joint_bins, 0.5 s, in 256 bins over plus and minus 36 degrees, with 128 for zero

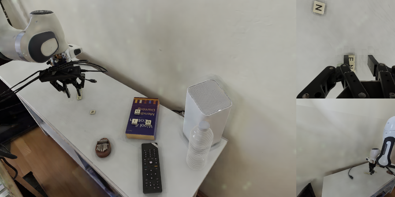R joints 3 38 0 -142 -23 178 -27, 414 52 41, -3 0 -100, -80 60 2, 36. Camera 181 -616 595, 52 50 -70, 66 -75 -5

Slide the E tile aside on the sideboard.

131 132 125 130 128 131 129 111
